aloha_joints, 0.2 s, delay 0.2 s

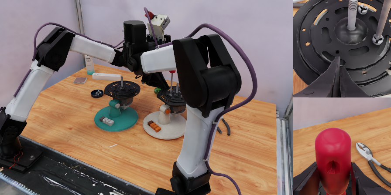R joints 47 87 62 23 77 -1, 370 -148 304, 87 -49 -2, -49 -87 5, 28. L joints -32 131 103 -1 63 27, 409 -116 154, -13 -97 -22, -99 13 0, 0. Camera -369 -308 585, 81 28 -52, 33 -94 1
[-0.556, 2.286, 1.790, -0.012, 1.093, 0.475, 0.00, 0.826, 1.519, 1.086, 0.399, 1.342, -0.014, 0.32]

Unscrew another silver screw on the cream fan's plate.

[-0.556, 2.286, 1.790, -0.012, 1.093, 0.475, 0.00, 0.787, 1.396, 0.971, 0.338, 1.095, -0.002, 0.00]
